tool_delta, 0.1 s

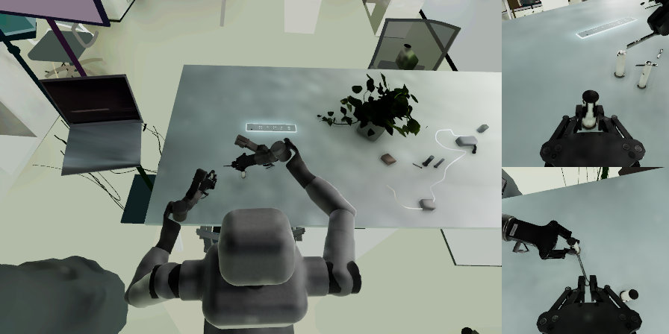R -52 999 677, -76 62 18, 23 0 97, 7. L -154 1088 673, 42 29 86, 88 12 -47, 19. Camera 1151, 2 83 55, 100 -3 0

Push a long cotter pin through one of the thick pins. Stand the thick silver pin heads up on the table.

R484512466495500504494 L529509508497506512481
